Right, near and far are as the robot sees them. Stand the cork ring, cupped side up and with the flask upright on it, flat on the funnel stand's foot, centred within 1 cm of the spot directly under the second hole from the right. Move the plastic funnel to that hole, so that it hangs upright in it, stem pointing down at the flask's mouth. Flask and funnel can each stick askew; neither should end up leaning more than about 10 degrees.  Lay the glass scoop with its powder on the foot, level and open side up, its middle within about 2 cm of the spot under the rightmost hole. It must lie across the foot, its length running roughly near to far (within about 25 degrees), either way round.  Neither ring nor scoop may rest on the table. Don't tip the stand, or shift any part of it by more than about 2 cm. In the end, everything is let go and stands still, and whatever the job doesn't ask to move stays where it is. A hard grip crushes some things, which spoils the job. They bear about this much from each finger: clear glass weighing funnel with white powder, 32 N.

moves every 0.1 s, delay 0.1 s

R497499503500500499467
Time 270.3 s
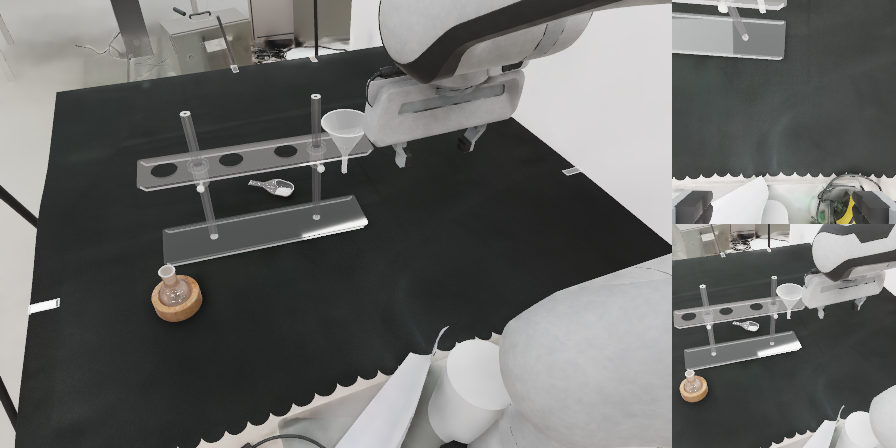C544 R536588375503600498593498535079e575498270

R494498506501499498468
R483496517502498493485
R472495527503497488506
R456494543504496483500
R444495555503495479500
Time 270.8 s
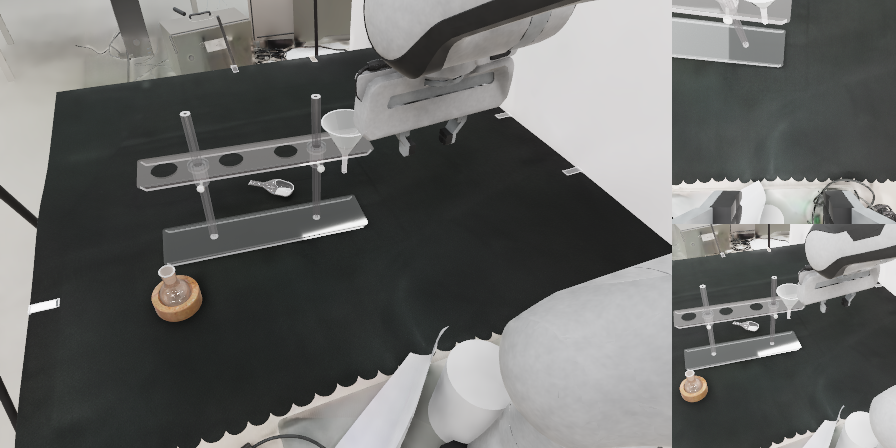C544 R530585379510599503592489538046e571497276

R436497565501494479500
R432500571499494479500
R432504575496493482500
R433506577494493484500
R434513579492492488500
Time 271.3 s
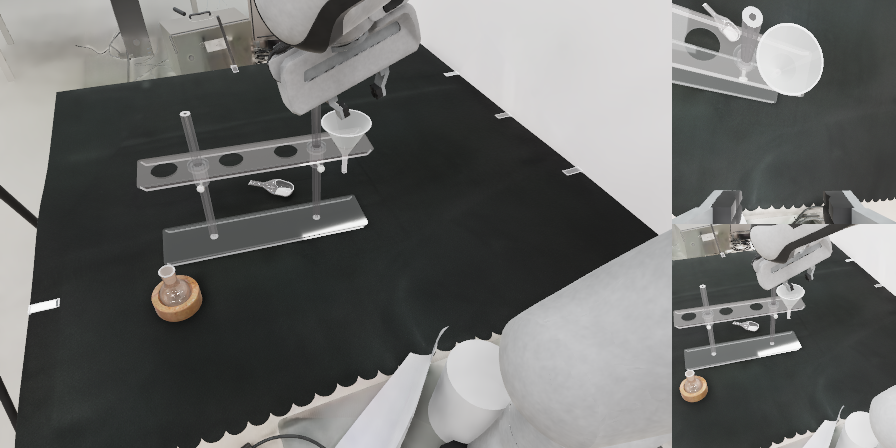C544 R507581401531595510582468548046e557494303

R435518579491491490500
R439532578488490494500
R443543576485488497500
R451557572483486500500
R458566568482486503500
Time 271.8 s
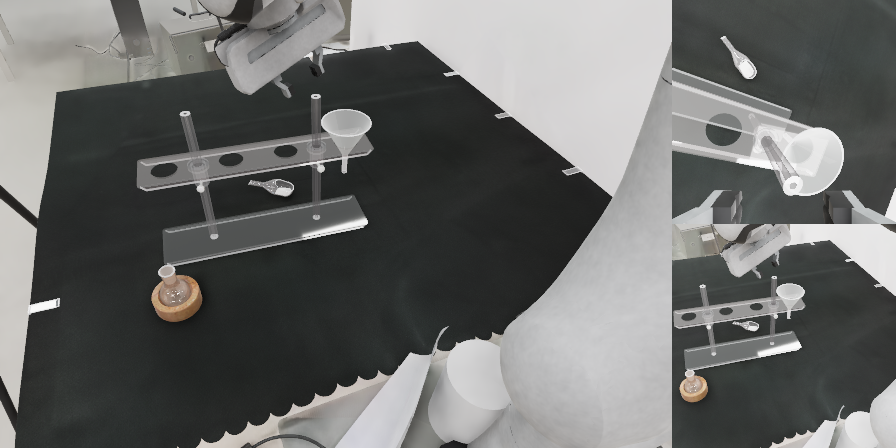C544 R486591426534594504572472563046e543506336

R464575563482484506500
R468579558482484508500
R472583550481482511500
R474586543481480514500
R477588530480477515500
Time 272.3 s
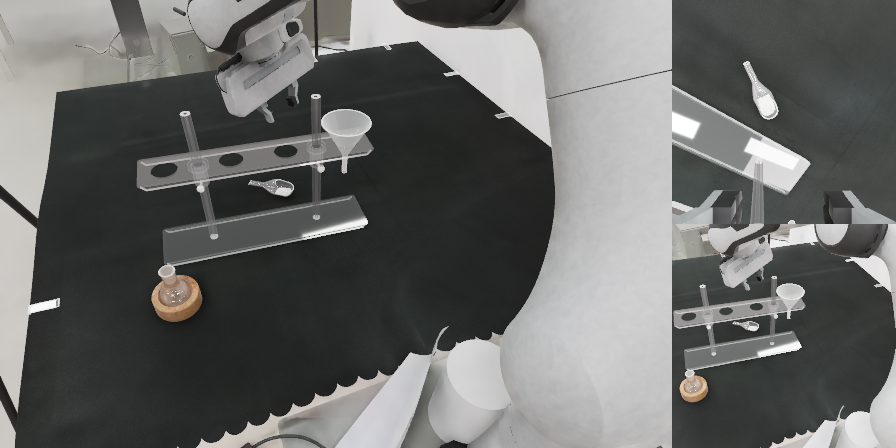C544 R476619444526596491558492581046e534529359

R479589520480474515500
R482580509482474514500
R484571503485476512500
R487550500489482510500
R489532501492488508500
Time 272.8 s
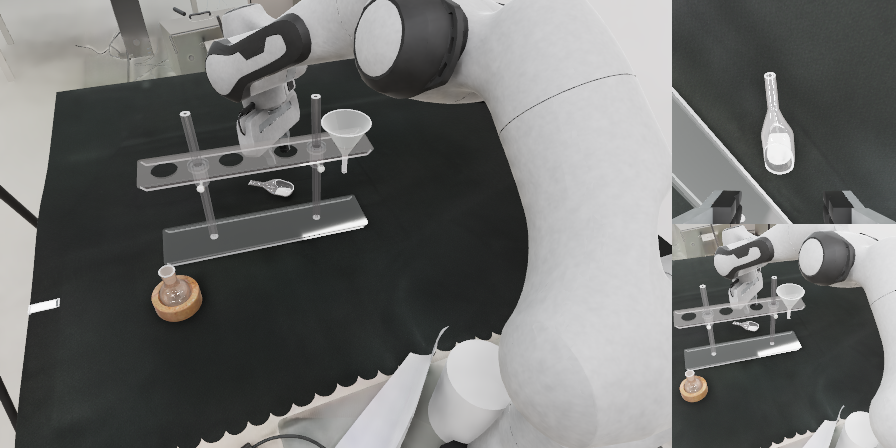C544 R472647447518596478530516594046e531550370

R492515503495493506500
R494505503497496504500
R496501502497498503500
R497501500497499502500
R497503499497499502500
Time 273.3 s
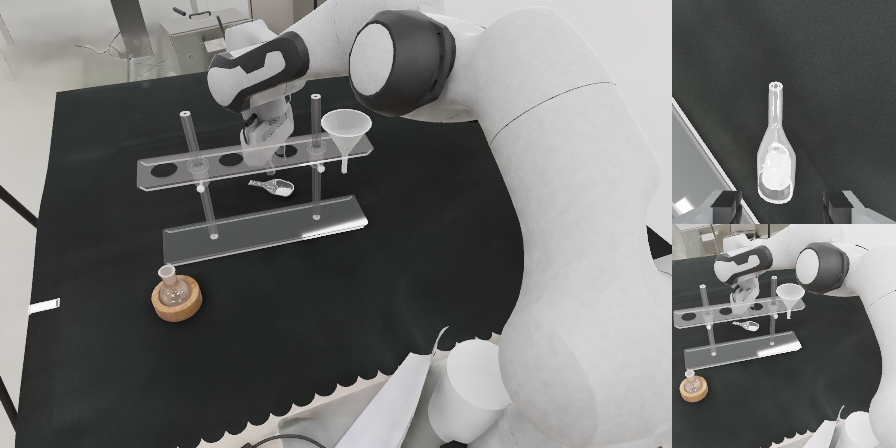C544 R470650448516596478524518595046e531556371

R498504498497499502500
R499504498497500501500
R500503499
hold
hold
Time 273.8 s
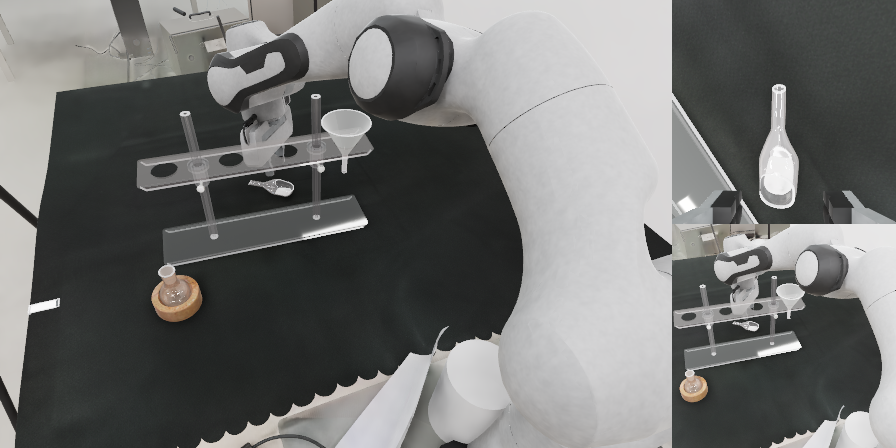C544 R470652447515596475524521595046e530558371

hold
hold
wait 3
R501504498
R501508496
R502517493
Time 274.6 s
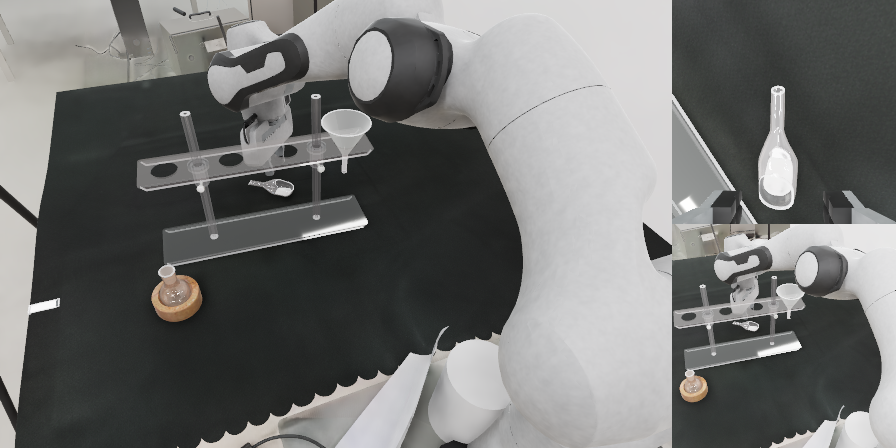C544 R470652447515596475524521595046e530559371

R503526490501501500500
R503529489
R503530490
R504523493
R504516496503502500500
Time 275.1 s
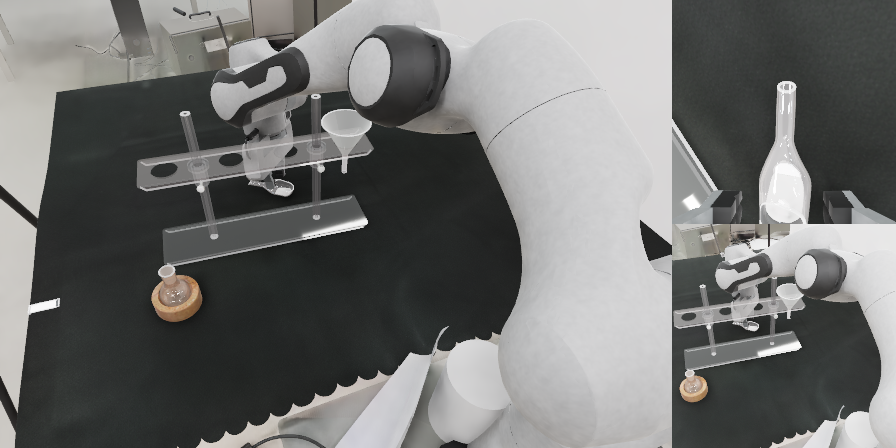C544 R470660444515595473523524594046e531560372

R503508498503502499500
R503504500503502499500
R502502500503502499500
R502502500503502499500
R502502500503502499500
R502502500503502499500
R502502500503502499500
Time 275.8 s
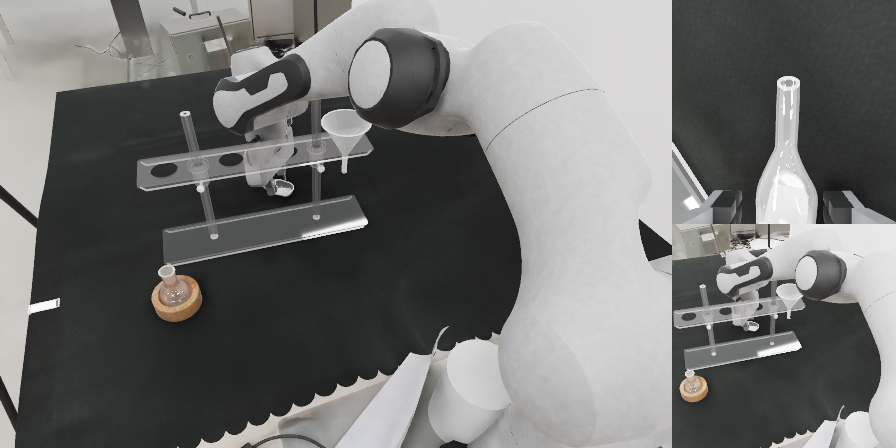C544 R470662443514595473524523594046e531561372

R503501500
R503500499
R503499499
R503499499
R502499500
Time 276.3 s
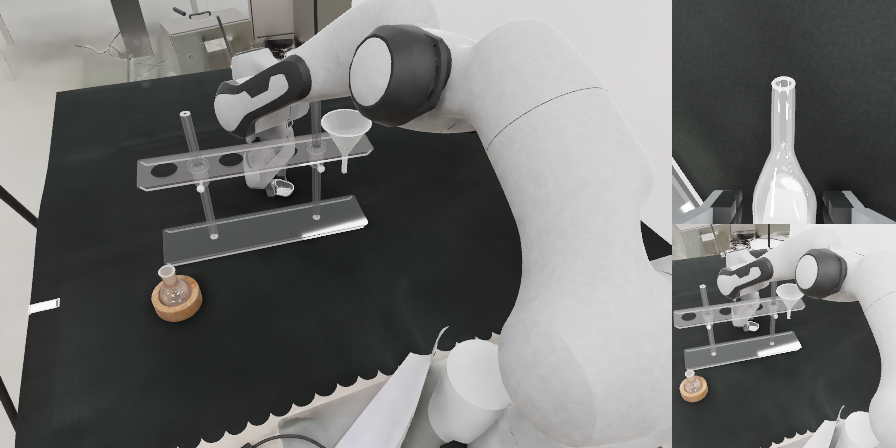C544 R471663443514596475525521594046e531560372

hold
hold
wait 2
R499499500500499500487
R499499500500499500487
hold
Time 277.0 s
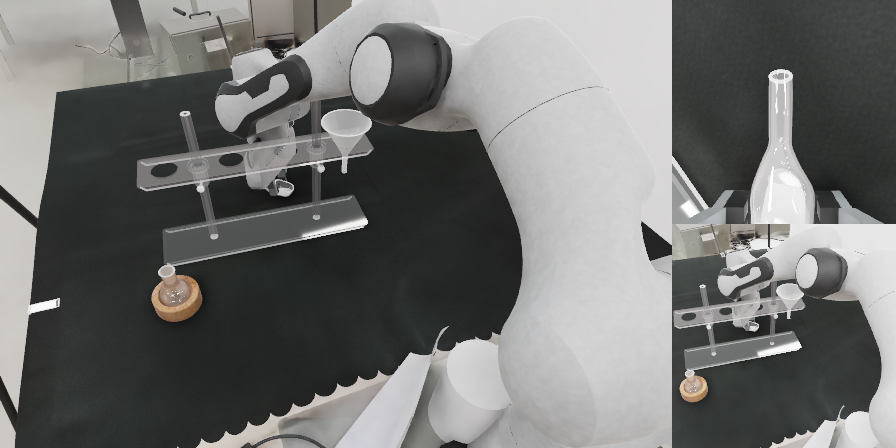C544 R471663443515596475525521594034e531559372

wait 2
R501496503
R502494504
R506483511500501500500
R511474516500503500500
R525463524499511500500
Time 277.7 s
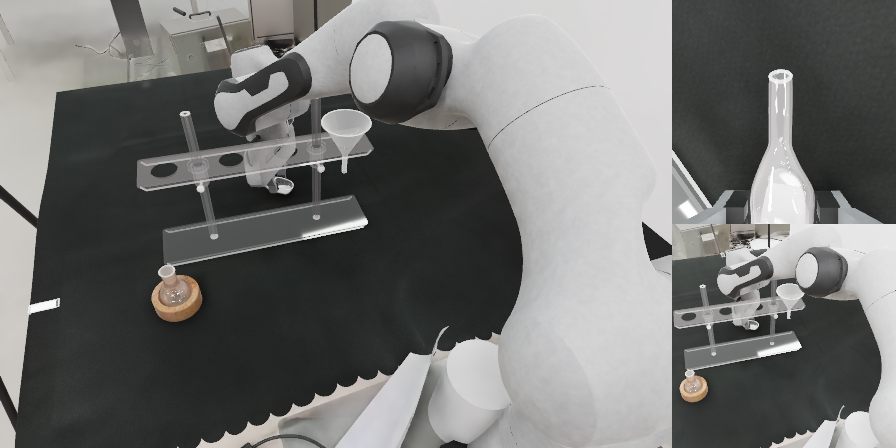C544 R472660445515596476526520595034e532558372

R538456529498518500500
R555458530497528501500
R566463528497535502500
R576475520497538503500
R581486510497539503500
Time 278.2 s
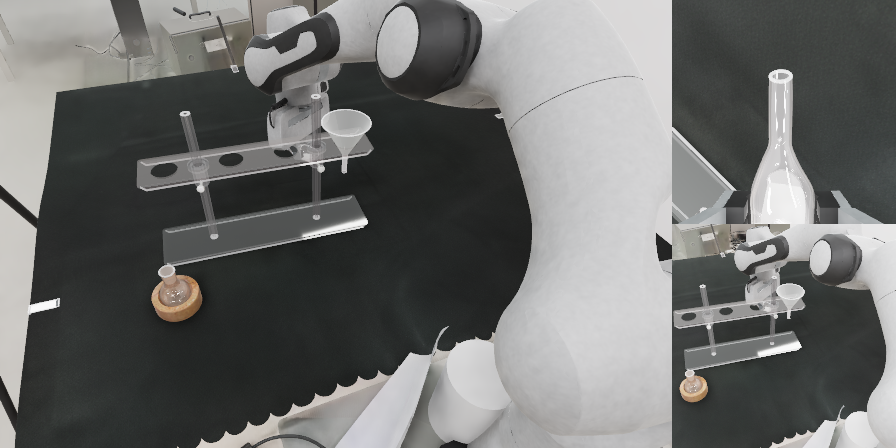C544 R492645458508596474553518583034e542550373

R581497498497539503500
R580505489498538503500
R575513476499535502500
R571518466499533502500
R560521453499527502500
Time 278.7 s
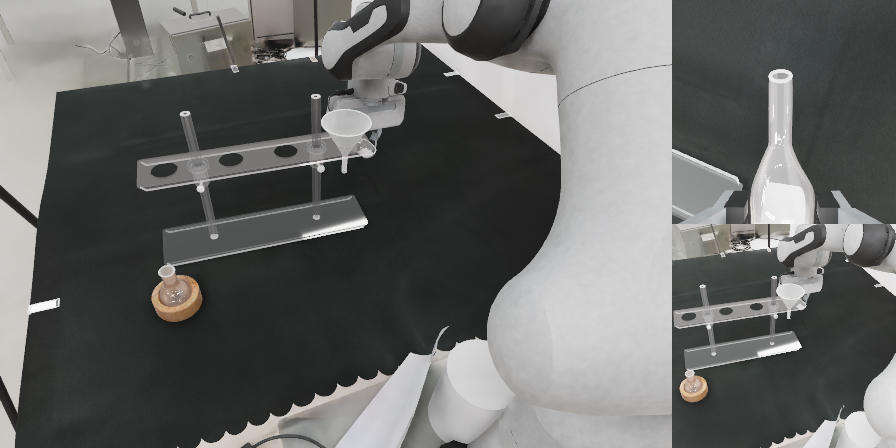C544 R525648458495596472584519551034e558539372

R552523445499523502500
R538520445500517502500
R528517449501513502500
R515509461501509502500
R507504473501507502500
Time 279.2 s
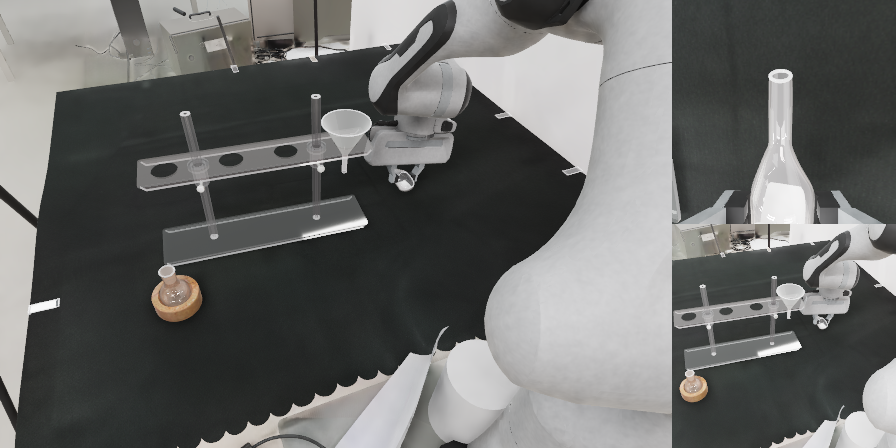C544 R542657441490596473592520533034e566530368

R500499485501505502500
R497497494502504502500
R496496498502503502500
R496497500501503503500
R496498501501503503500
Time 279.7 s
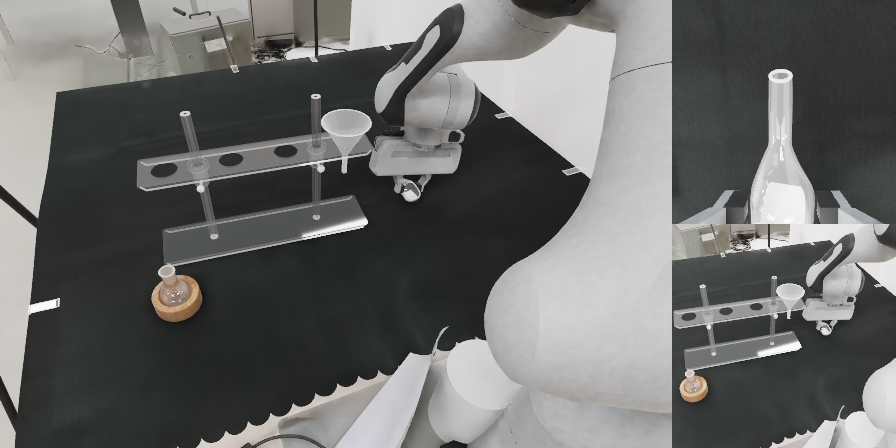C544 R543657438490596473593519532034e567527366

R496499501501503503500
R497499501501502502500
R498500500
hold
hold
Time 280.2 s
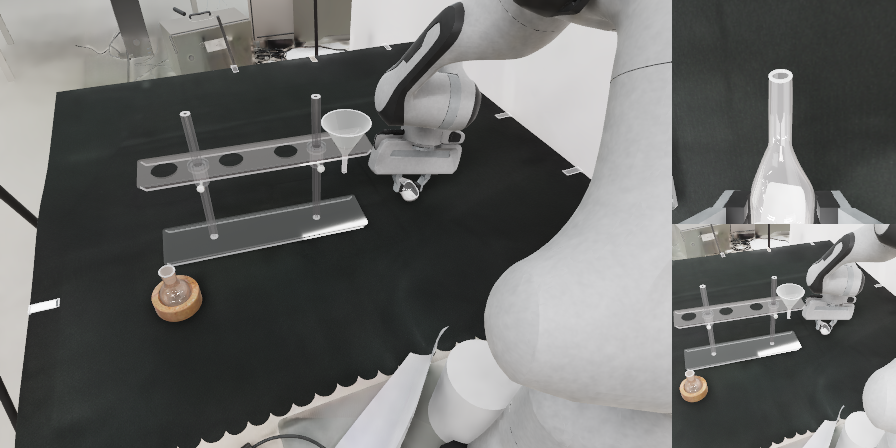C544 R543657438487596474593520529034e567527366

hold
hold
R501501498
R503502495
R507506490
R510508486
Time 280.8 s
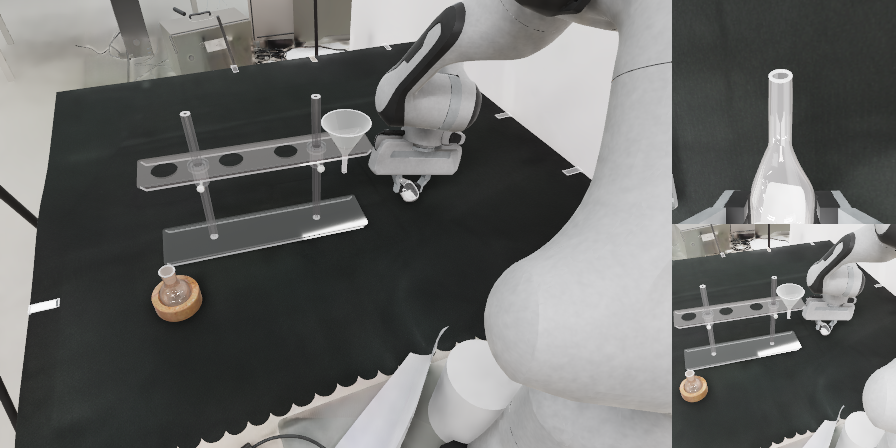C544 R543658437487596474594521529034e568527365

R509511488
R507513492
R504511496
R502510500
R501508502
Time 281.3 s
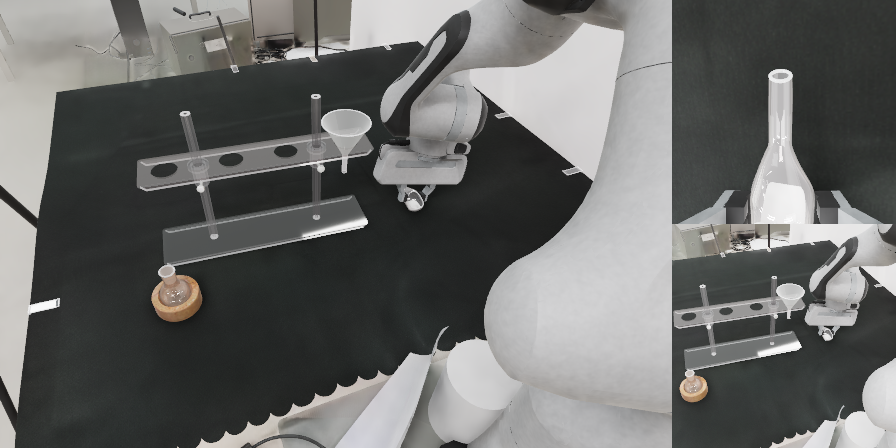C544 R545661433486596474594521528034e569526365

R501507502
R501507503
R501507503
R501507503
R501506503
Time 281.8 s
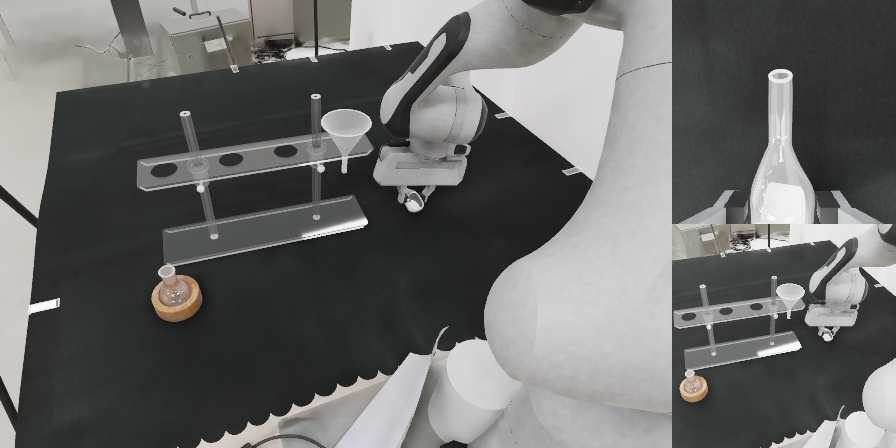C544 R545661433486596474593521529034e569527365

R501504503
R500502504
R499500504
R499500503
hold
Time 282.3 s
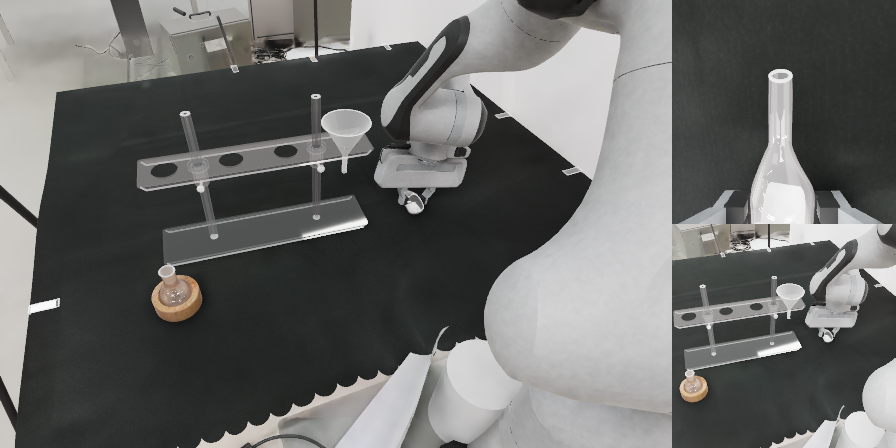C544 R545662434486596475593521530034e569528366

hold
hold
hold
hold
R501499499499500500512
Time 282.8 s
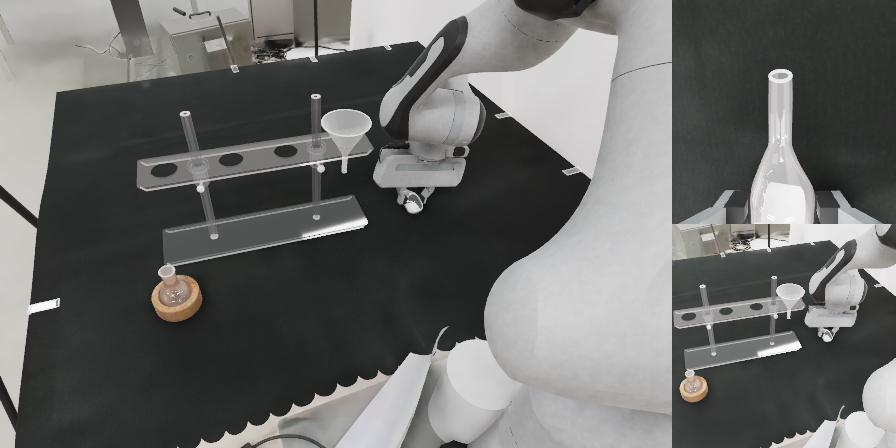C544 R545663434487596475593521530034e568528366

R500499499499500500512
R500499499499500500509
hold
hold
hold
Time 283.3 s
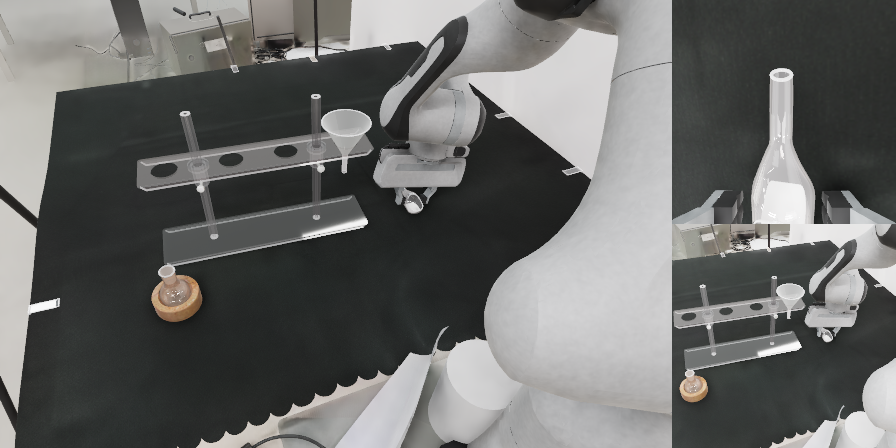C544 R545663434487596474593521530045e568528366

R500496502
R500494504
R499485512
R499476518501500500500
R501471513511501500500
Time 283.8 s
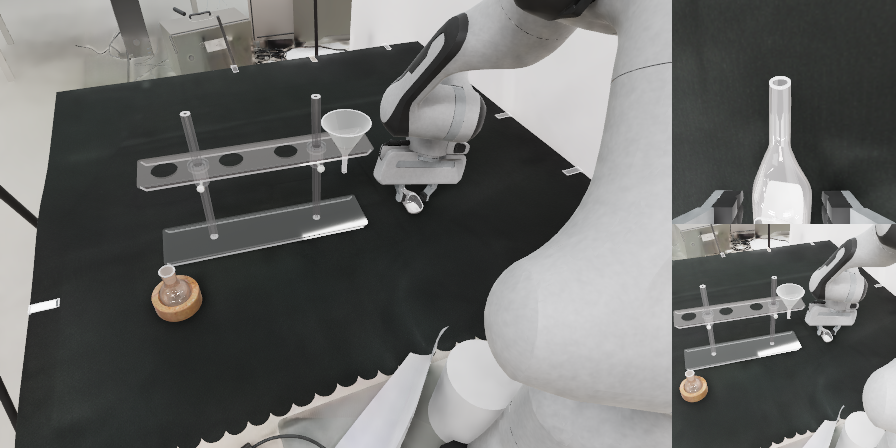C544 R546660436487596474593521530045e568527365

R502468505520502501500
R503473490530503501500
R505477475535504501500
R505484464536504501500
R505487458536504501500
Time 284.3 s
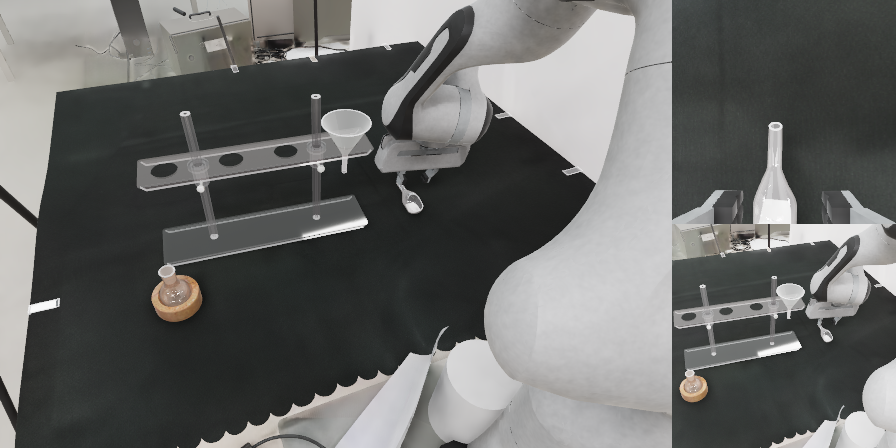C544 R546654440486599508594511532045e568521361

R505490460531503501516
R504491464526503500516
R504491473519502500509
R504491481513502500500
R504492488508501499500
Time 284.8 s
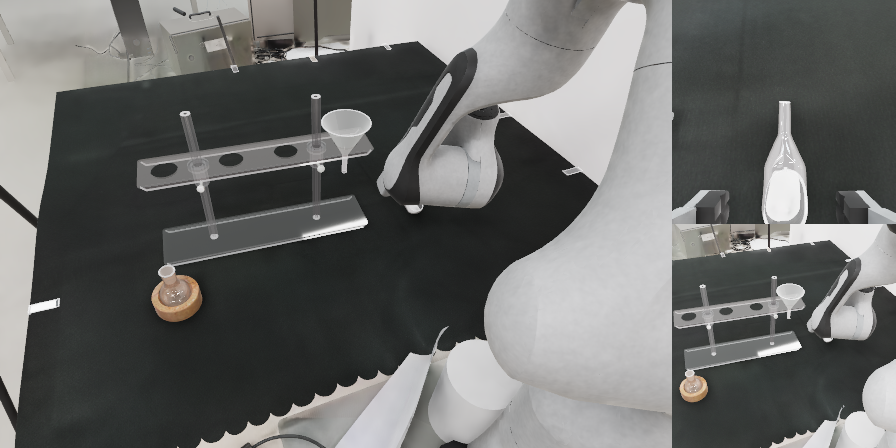C544 R546653431486592537595502531061e568519359

R503493492505501499500
R503493494504501499500
R503494494504501499500
R503494493503501499500
R502495493
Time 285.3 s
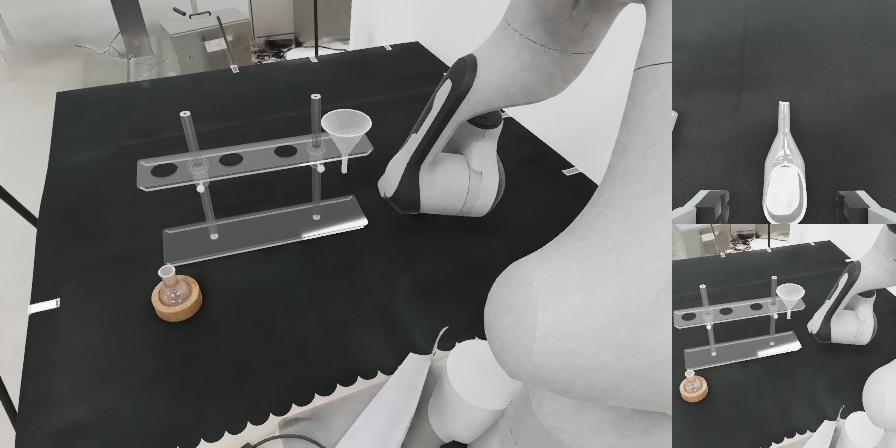C544 R547652430486590541595501530061e568518359

R501496494
R501496497
R501496499
R501497500
hold
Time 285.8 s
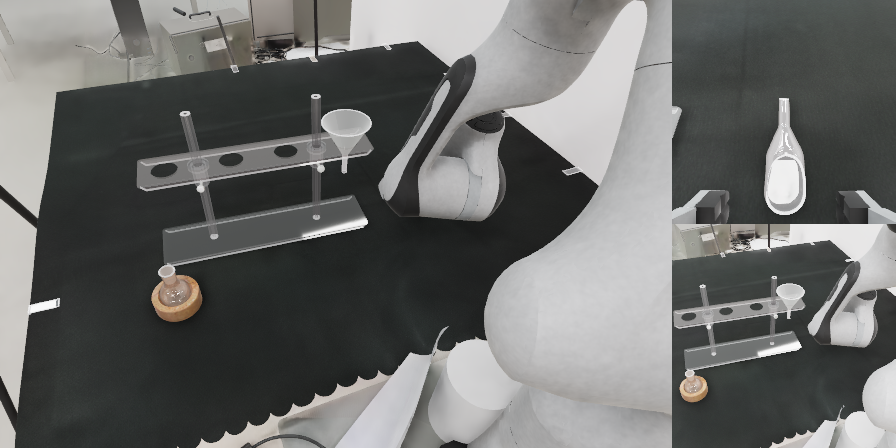C544 R547651429487590542595500530061e567518358

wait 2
R500502500
R500502500
R500502500
R500502501
R499502501
R499502501
R499505502
R499508503
R498515506500499500500
R497521510
R496527514
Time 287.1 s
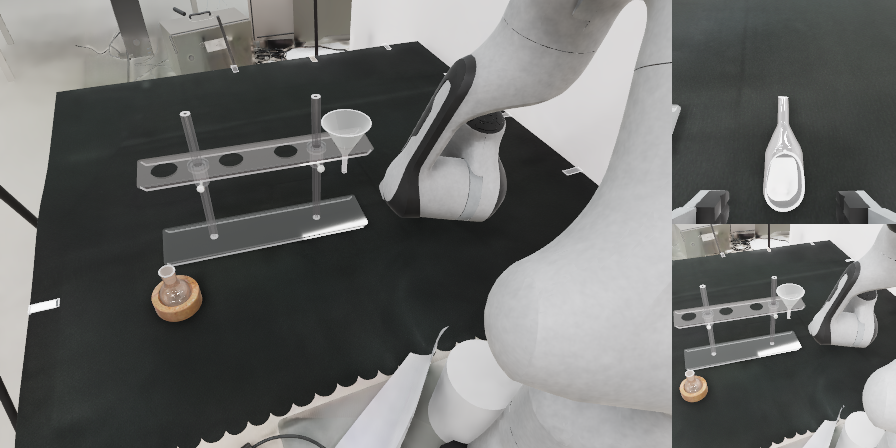C544 R547653428487590541595500530061e567519359

R496531517
R496529517
R496526517
R497519515
R497514513503499501500
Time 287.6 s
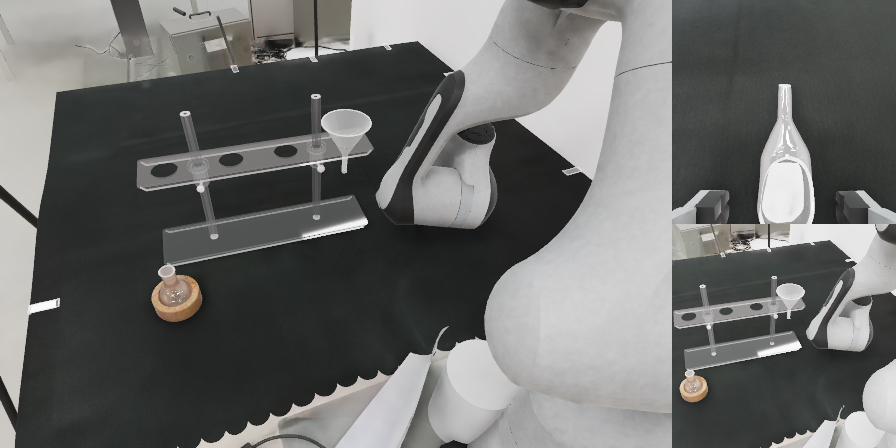C544 R546661431487591539595500531061e566524364

R498509511503499501500
R499506509503499501500
R499504508
R499503508
R499503508
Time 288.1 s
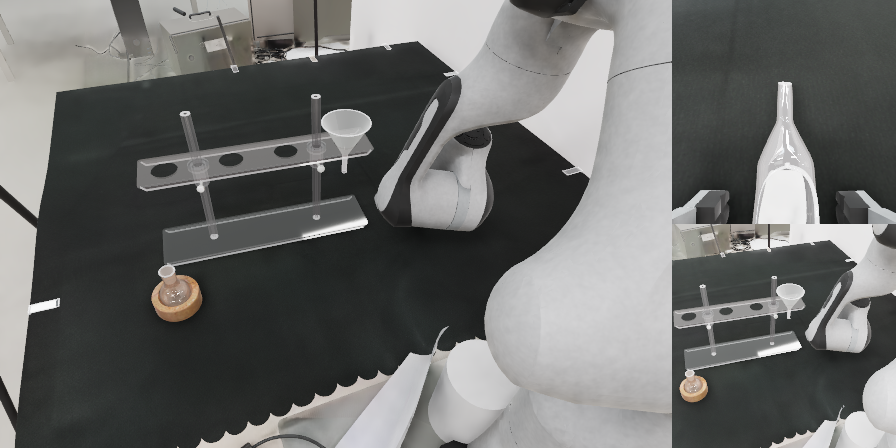C544 R546662432487591539595501531061e566527366

R499503507
R499503506
R499503504
R499502502
hold
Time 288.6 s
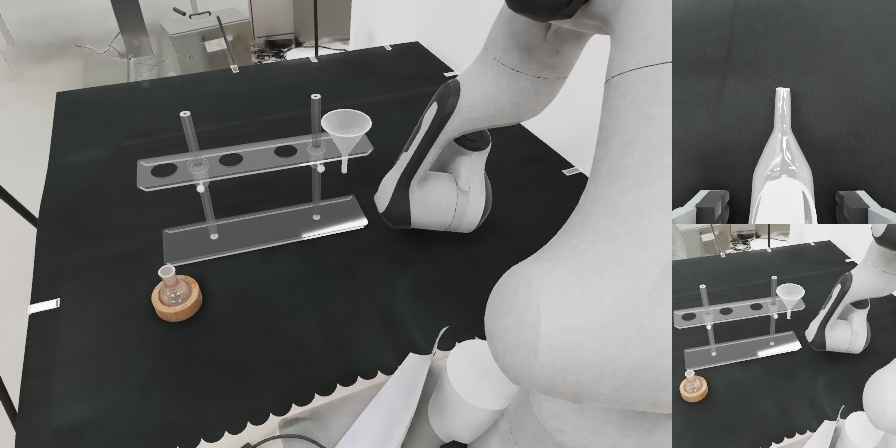C544 R546663433486590542595500531061e567528367

hold
R499498500
R499498500
R499498499
hold
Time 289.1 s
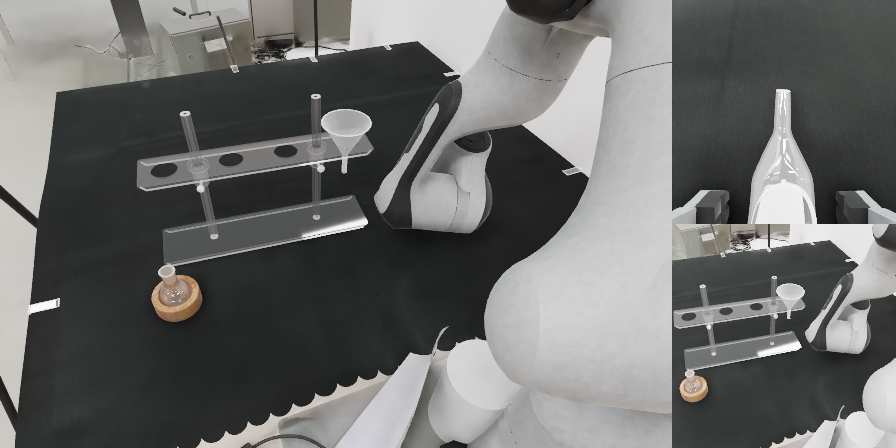C544 R545663434485590542595501532061e567529367

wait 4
R501499499500500499472
R501499499500500499472
R501499499500500500487
hold
hold
hold
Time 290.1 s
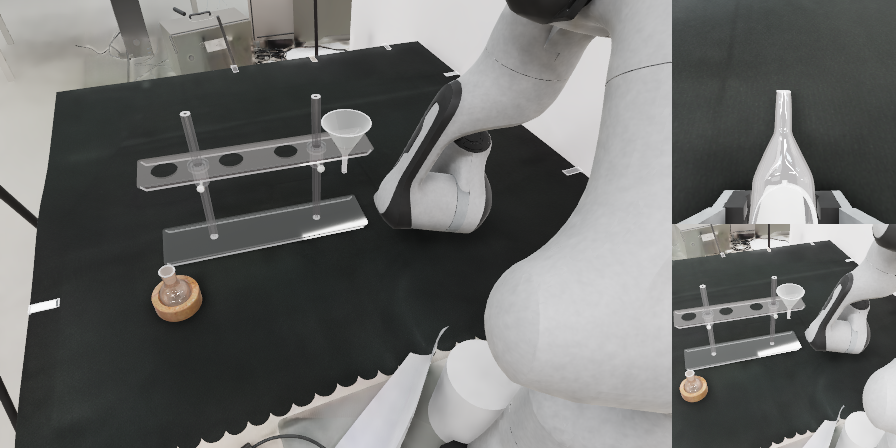C544 R545663434485590542595501532035e567528366

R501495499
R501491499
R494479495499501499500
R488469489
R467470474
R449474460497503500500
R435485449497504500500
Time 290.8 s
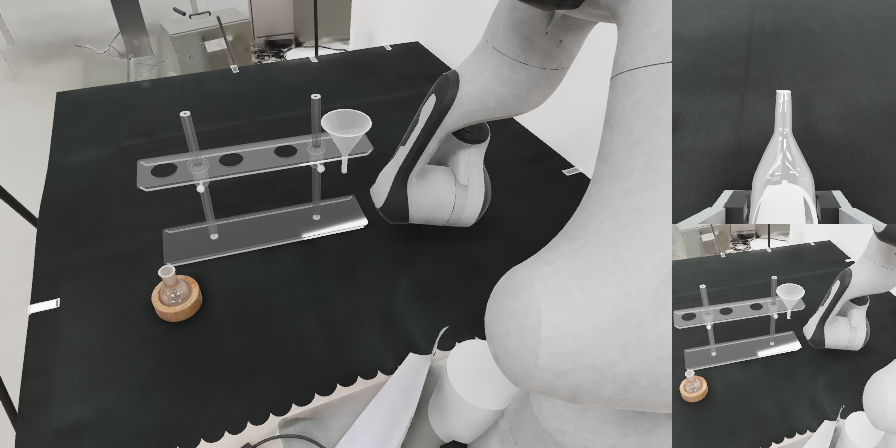C544 R539656431485589543594500533035e561523362

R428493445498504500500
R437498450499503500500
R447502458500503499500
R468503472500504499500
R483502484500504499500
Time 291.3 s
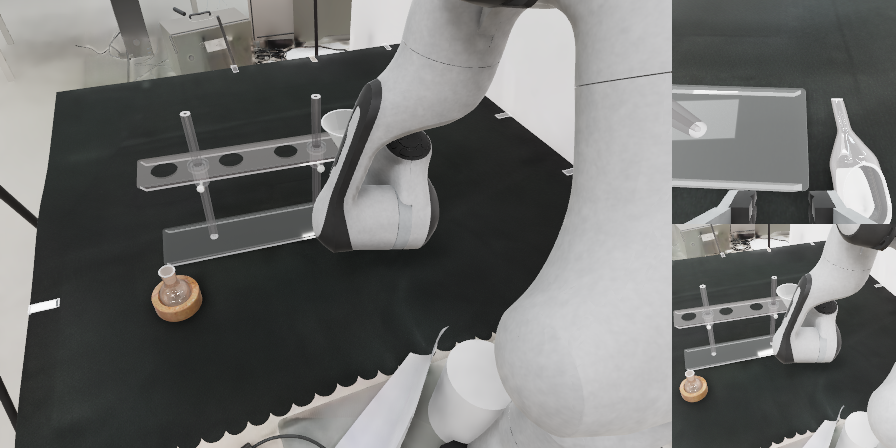C544 R513655413485590541594501533030e544519356

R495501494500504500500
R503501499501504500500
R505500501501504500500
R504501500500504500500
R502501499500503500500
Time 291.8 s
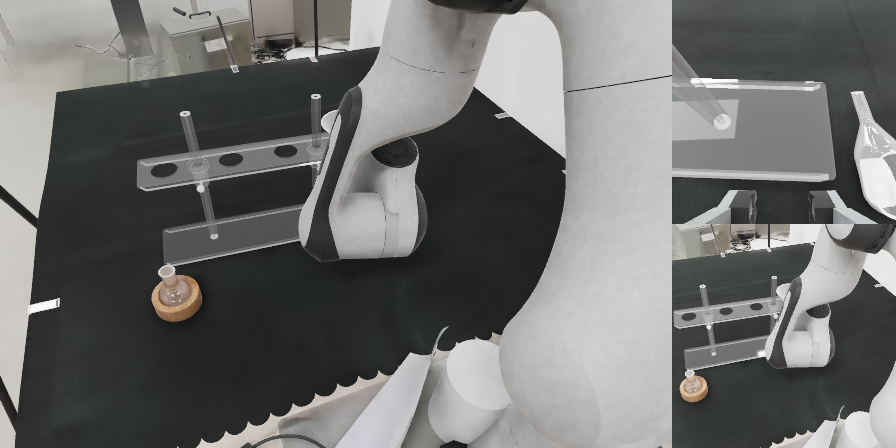C544 R512655411486590541594500533030e540519354

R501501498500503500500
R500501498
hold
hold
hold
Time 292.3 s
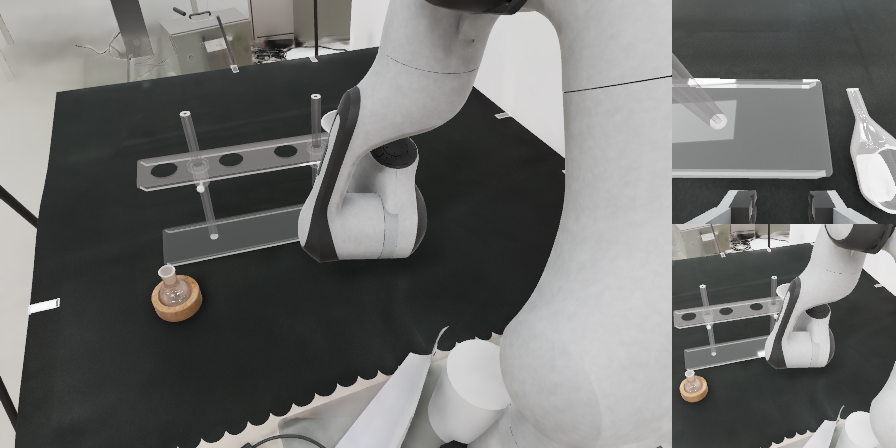C544 R512655411487590542595500530030e539519354

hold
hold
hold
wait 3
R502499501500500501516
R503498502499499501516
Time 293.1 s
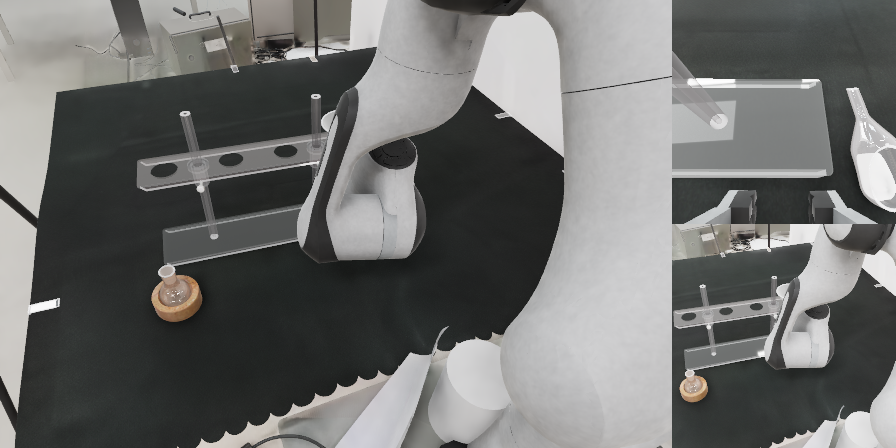C544 R512655411487590542595500530038e540519354

R510493505498498503509
R516488509497497505500
R526484513496496508500
R534481516496495510500
R540484517498495511500
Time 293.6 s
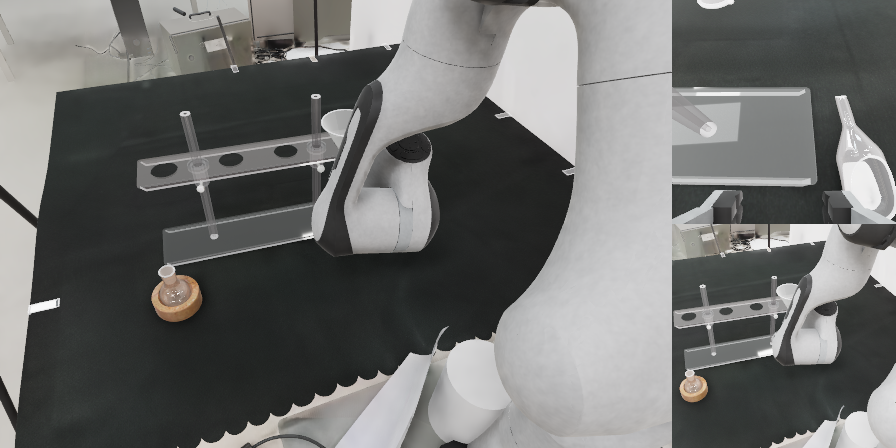C544 R518653415480589541594506532046e550519356

R542489517500496512500
R536495514501496512500
R528501512502497512500
R515504508502497510500
R506505507502498509500
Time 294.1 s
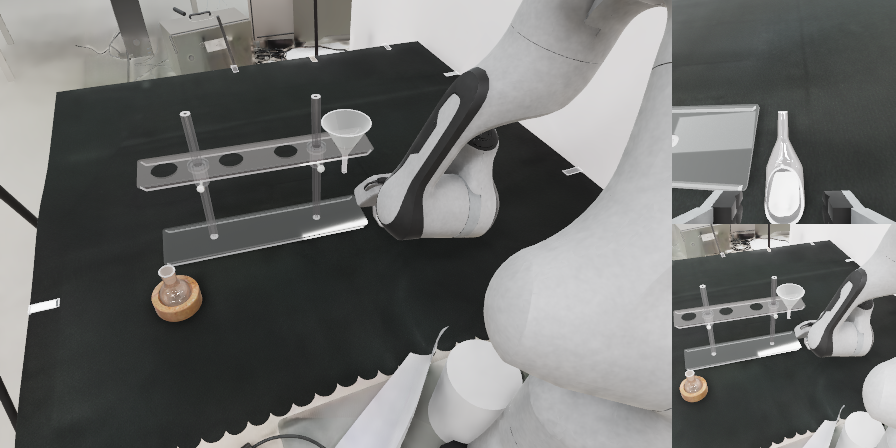C544 R534650420469585542592517535046e573519359

R497503507502498506500
R494501508501498505500
R493499508501498503500
R495498508501498503500
R497498507
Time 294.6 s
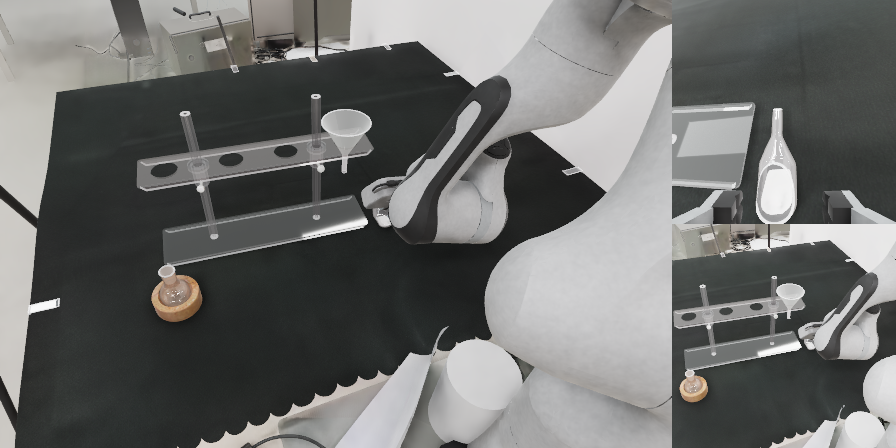C544 R533651420465584542591520536046e580522360

R498499507
R500500506
R500501504
R500501501
R499501500
